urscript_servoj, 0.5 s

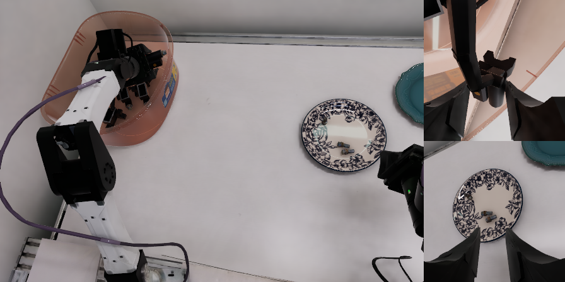R joints 20 42 21 -2 20 33, 283 -246 171, 93 -4 -37, -19 -91 -38, 30. L joints 5 124 100 -25 -1 -100, 582 350 141, 65 12 -75, 71 25 65, 43. Camera 2 3 876, 40 18 -90, 7 -98 -16
servoj([0.3538, 0.7339, 0.3599, -0.0265, 0.3519, 0.5846]) # right
rq_move(169) # right
servoj([0.0842, 2.1562, 1.7391, -0.4309, -0.0173, -1.7484]) # left
rq_move(130) # left

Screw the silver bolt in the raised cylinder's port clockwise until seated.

servoj([0.2348, 0.6953, 0.3038, 0.0204, 0.4259, 0.3062]) # right
rq_move(168) # right
servoj([0.1035, 2.2229, 1.6225, -0.1656, -0.0967, -1.7608]) # left
rq_move(255) # left
